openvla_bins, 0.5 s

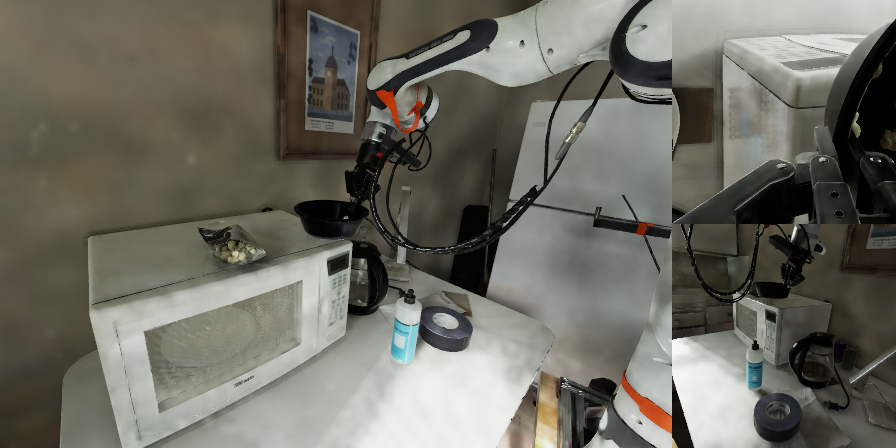R 48 -41 729, -32 95 4, -66 -19 -73, 10. Camera 573, 5 -95 -30

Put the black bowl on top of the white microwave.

93 118 158 128 128 128 0
